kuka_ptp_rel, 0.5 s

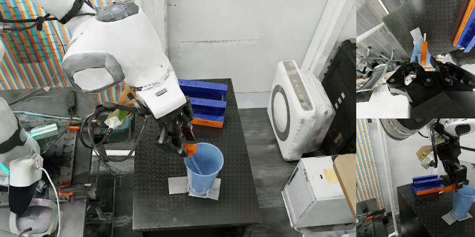R joints -13 -15 0 -154 -13 161 22, 481 -111 169, 34 -15 -93, 40 92 0, 44. Camera 437 -536 804, 4 62 -78, 100 -5 1

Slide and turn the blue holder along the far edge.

PTP_REL {A1 5.34, A2 -0.61, A3 3.79, A4 5.95, A5 4.11, A6 -12.72, A7 1.19}
GRIP(44.5)
